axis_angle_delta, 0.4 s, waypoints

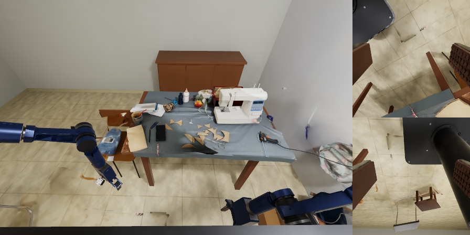R 198 -209 145, 0 34 -94, -100 -1 0, 75. L 350 321 185, 0 -1 -100, 55 83 -1, 75. Base. Camera 21 2 952, 73 0 -69, 0 -100 -1

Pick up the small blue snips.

right position: 0.0 0.0 0.0; rotation: 0.98 -0.16 -0.08 0.9
left position: 0.0 0.0 0.0
base: 2.0 -0.4 0.0
